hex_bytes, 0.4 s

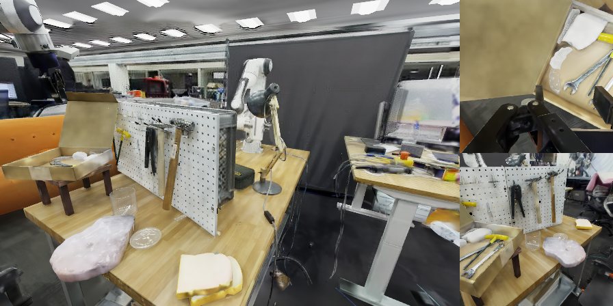R -661 42 776, 0 96 28, 38 26 -89, 56. Camera 464, 1 30 95, 100 -3 0

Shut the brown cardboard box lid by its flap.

8D8504710A5E916A755DA
